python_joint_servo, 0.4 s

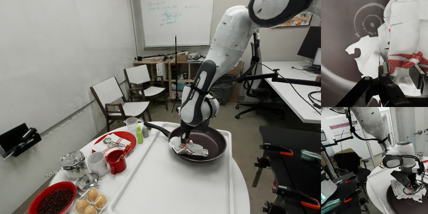R joints -22 52 1 -114 14 171 -29, 540 -218 49, 11 1 -99, 10 100 2, 37. Camera 426 452 627, 30 -84 -45, -95 -30 -7
arm.servo_j([-0.379, 0.905, 0.010, -1.990, 0.243, 2.988, -0.507])
arm.gripper.move(0.037)

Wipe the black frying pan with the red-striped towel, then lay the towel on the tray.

arm.servo_j([-0.339, 0.837, -0.045, -2.124, 0.168, 2.861, -0.561])
arm.gripper.move(0.000)
